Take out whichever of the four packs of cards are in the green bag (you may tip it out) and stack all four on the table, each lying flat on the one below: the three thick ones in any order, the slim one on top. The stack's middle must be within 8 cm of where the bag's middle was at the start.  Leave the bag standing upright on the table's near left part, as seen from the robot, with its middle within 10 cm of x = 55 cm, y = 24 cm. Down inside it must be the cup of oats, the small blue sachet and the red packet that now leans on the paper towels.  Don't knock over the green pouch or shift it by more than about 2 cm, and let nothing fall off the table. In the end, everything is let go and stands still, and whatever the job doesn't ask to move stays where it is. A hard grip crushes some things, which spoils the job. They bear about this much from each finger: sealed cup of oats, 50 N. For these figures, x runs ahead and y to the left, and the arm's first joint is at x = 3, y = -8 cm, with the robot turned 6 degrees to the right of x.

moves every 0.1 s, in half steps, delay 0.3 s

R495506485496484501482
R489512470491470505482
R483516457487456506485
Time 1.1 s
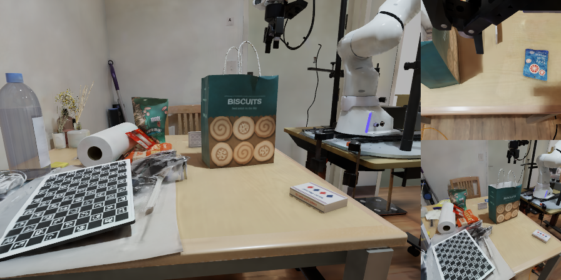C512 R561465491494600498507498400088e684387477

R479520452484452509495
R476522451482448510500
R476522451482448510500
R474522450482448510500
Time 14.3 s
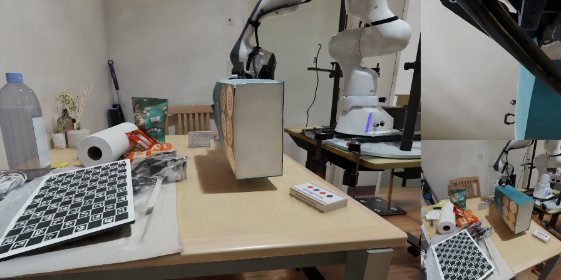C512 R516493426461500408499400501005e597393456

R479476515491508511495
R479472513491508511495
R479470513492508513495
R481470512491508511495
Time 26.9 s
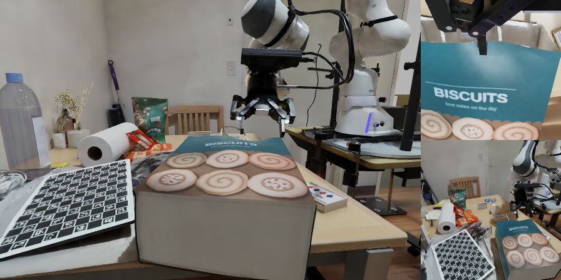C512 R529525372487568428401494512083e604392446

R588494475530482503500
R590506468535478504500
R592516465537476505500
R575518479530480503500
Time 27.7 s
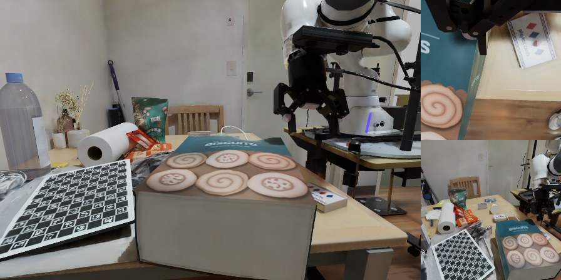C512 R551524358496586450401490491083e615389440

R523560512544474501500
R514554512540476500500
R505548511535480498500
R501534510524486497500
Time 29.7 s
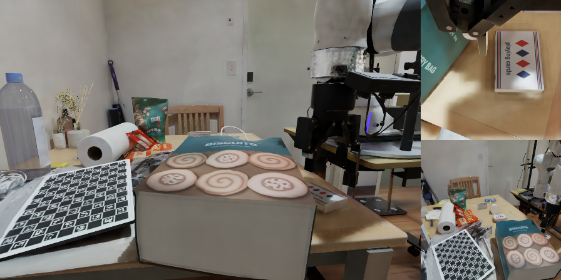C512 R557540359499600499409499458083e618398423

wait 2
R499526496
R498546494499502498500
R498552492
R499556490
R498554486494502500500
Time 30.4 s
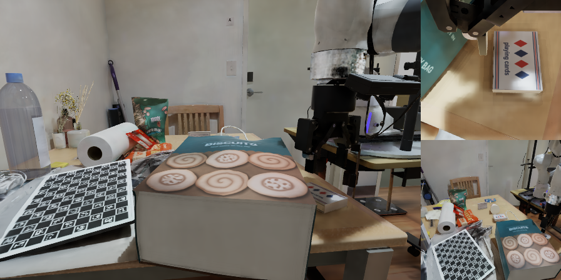C512 R557542359500600501409500458083e618399423

R497548484492502500500
R497540484492502500500
R497532484491502499500
R497524484491502499500
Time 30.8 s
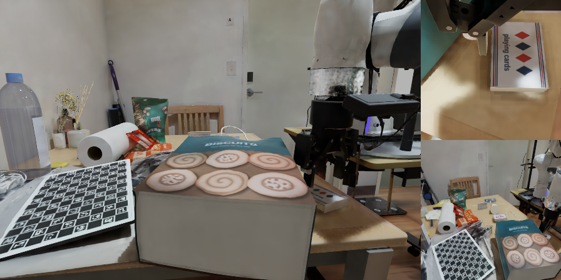C512 R557549360500600503409501458083e617403419

R495520485491500499500
R496520487492500500500
R498522486492500500500
R498522488491500499500
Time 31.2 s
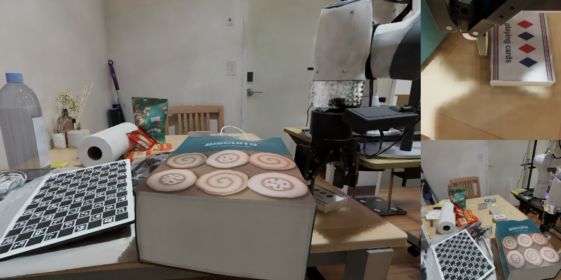C512 R557553360500600504409502459083e616406417

R500518487491500499500
R498512486491500499500
R498508486489502499500
R498504486489502499500
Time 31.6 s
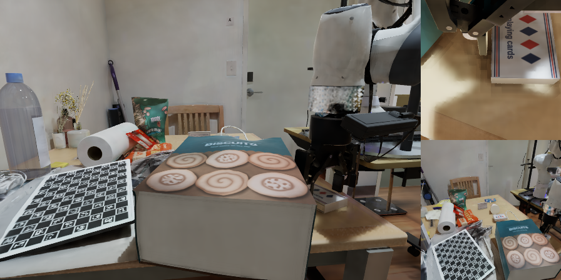C512 R557555360500600504409501458083e616408416

R498504488492500500500
R498504488492500500500
R500504492494500500500
R501504496
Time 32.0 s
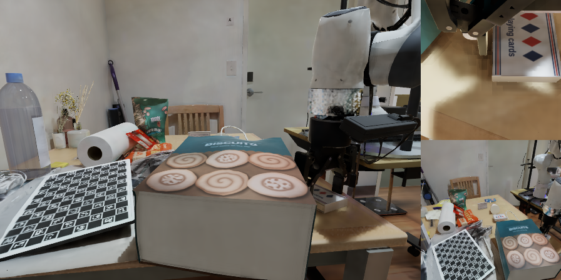C512 R557557360500600504409502459083e615408415

hold
hold
hold
R503498501
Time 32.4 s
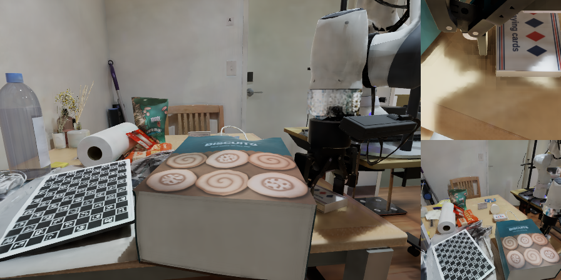C512 R556557358500600500409500459083e614409416

R503498503
R503498503
R503498503
R503498503
R503498503
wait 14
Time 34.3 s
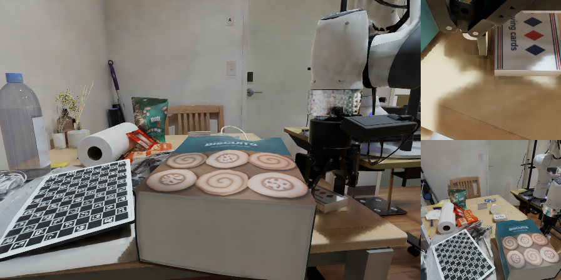C512 R557557358500600500409500458083e614408416

hold
R498500501500500500460
R498500501500500500460
R498500501500500500460
R498500501500500500460
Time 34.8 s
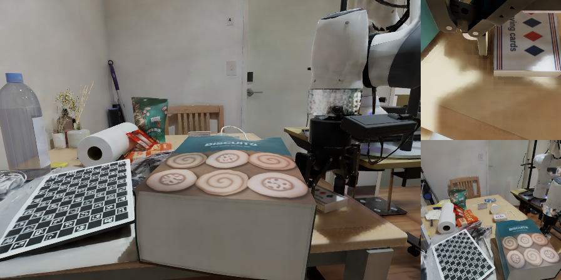C512 R557557358500600500409500458081e614408416

R498500501500500500460
R498500501500500500460
R498500501500500500460
hold
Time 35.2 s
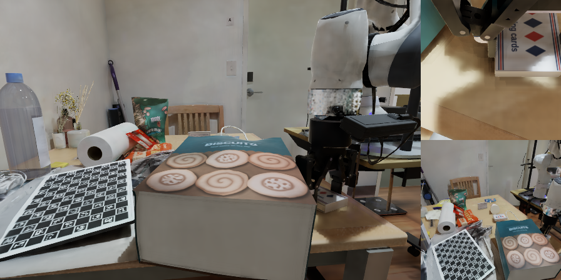C512 R557557358500600500409500458065e614408416

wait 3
R503476516500496500490
R506452532500492500490
R506448561500482500490
R509452583500472500490
R510460600500466500490
R504468608500464500490
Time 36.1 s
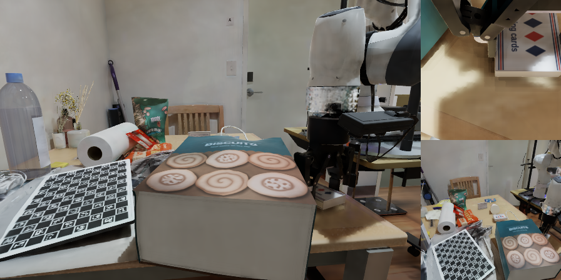C512 R556555360500600500410500457065e614406418

R498470607500462500490
R495472600500462500490
R484470591498458501490
R476468583498454501490
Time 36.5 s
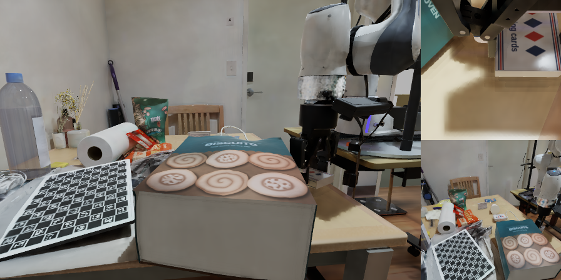C512 R557551372500600500416500446065e615400424

R477472560498462501490
R467472554498462501490
R458472553498460501490
R459476544498464501490
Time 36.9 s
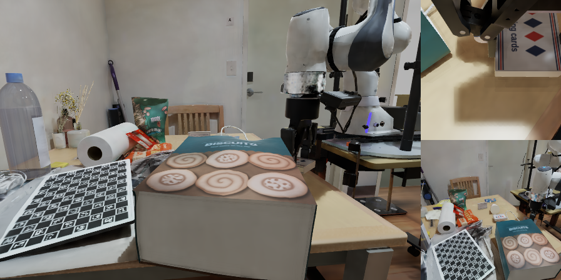C512 R553547388500600501430501429065e613394432

R451478551498462501490
R448478554499458498490
R456480547499464498490
R450480549499464498490
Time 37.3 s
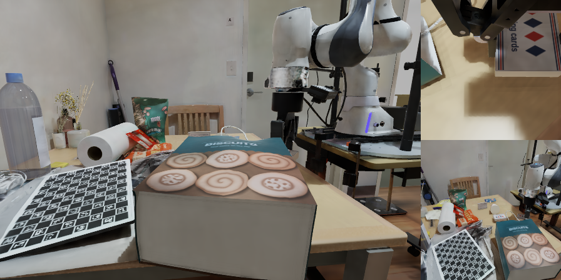C512 R547544397500600500443500418065e611392438

R445480551501462497490
R444482549501462497490
R434484550501464497490
R428486550501464496490
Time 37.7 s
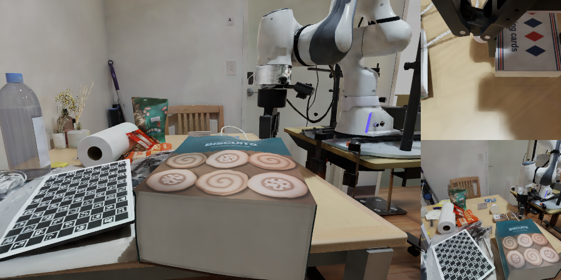C512 R540542404499600499456499410065e608391442

R422488552501462496490
R418494553503460495490
R421502548503462497490
R428508539503466497490
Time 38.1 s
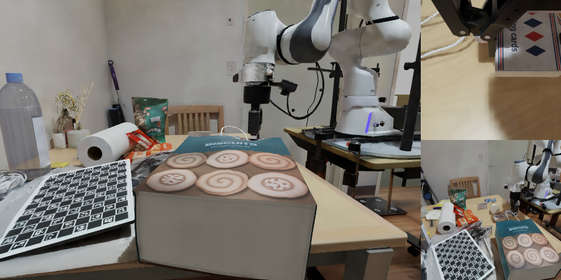C512 R531540414498600499475498403065e605391447

R441514527503472497490
R456526514503480495490
R468534506503486495490
R475538499503492495490
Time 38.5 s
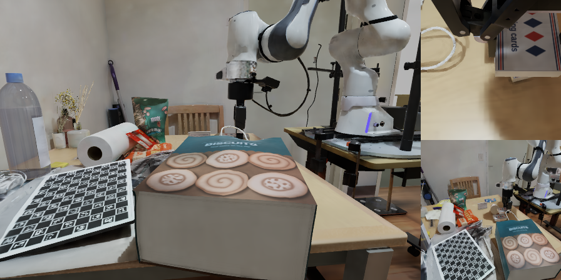C512 R522538422498600499490499401065e602391450

R477538499503494495490
R476534497501494497490
R476530497
R478528496
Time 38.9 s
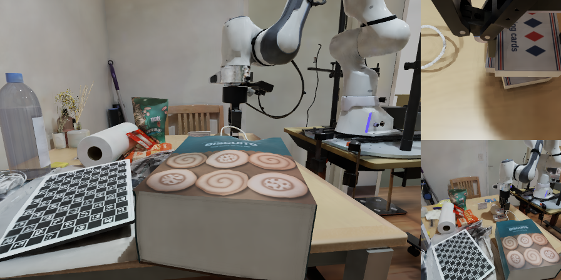C512 R518541425499600499497499400065e598394450

R477528494
R477526493
R477522493
R477518493
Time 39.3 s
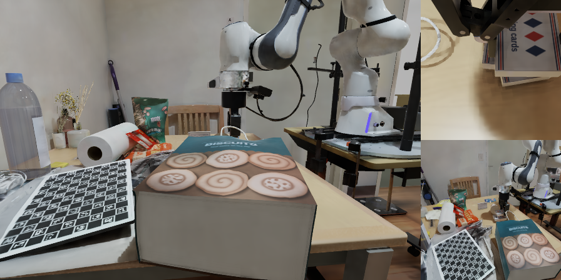C512 R518544426501600500499500400065e596396449

R477514493
R479512492
R481510493
R486508496
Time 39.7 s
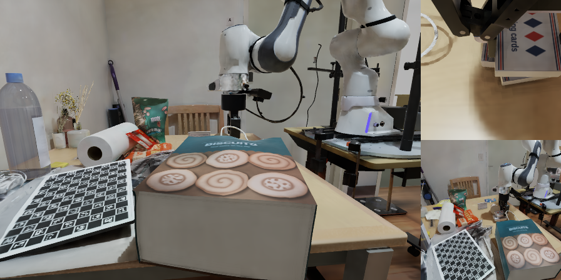C512 R518546426501600500499500400065e595397449

R493506498
hold
hold
hold
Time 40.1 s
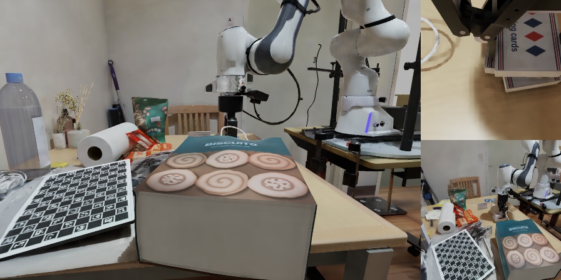C512 R515547425500600499499499400065e593398449

hold
hold
hold
hold
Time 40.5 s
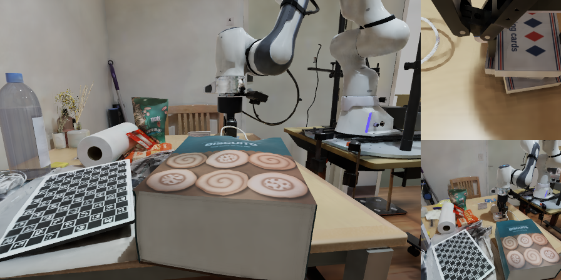C512 R515548425500600500500500400065e593399449

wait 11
R503464501500502500518
R503432501500502500518
R491412526500500500518
R487406552501498497510
R481430579501496496500
R477456593500494494500
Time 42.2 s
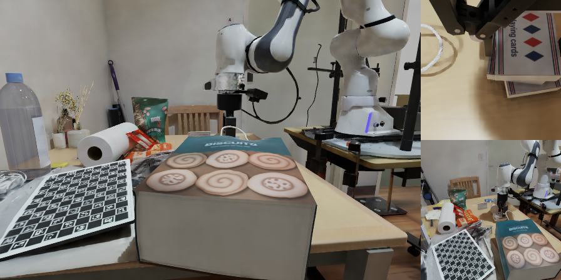C512 R514544424499600499500499400076e594397450

R477480593502492493500
R474494592502490493500
R470496585500488494500
R466494578500488494500
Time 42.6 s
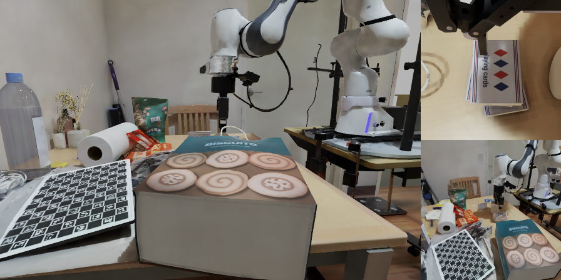C512 R509533434497600499499499400082e598392455

R459494578500488494500
R455494579500488494500
R455498577500488494500
R453502577500490494500
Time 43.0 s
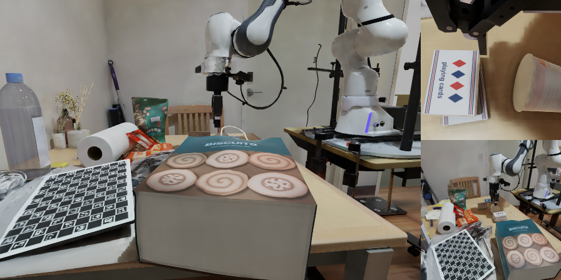C512 R505532447498600500501500400082e597392459

R451504578498490494500
R453506571498490494500
R462508552498490494500
R466510540498490494500
